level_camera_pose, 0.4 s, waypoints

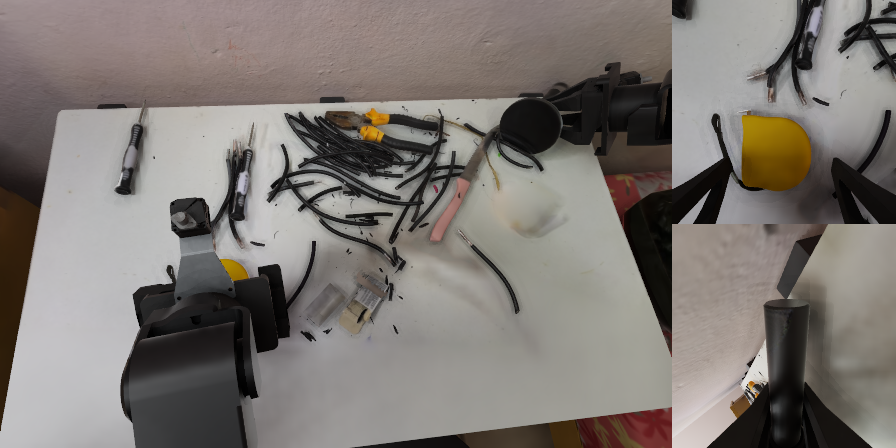R 333 433 342, -67 65 36, 38 71 -59, 21. L -80 415 77, -10 87 48, 98 0 20, 78. Camera 459, 9 93 35, 100 -10 0
R583608336433565536538571441021 L480604269490587548598500520078

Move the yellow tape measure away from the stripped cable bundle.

R583608335433565536538572442016
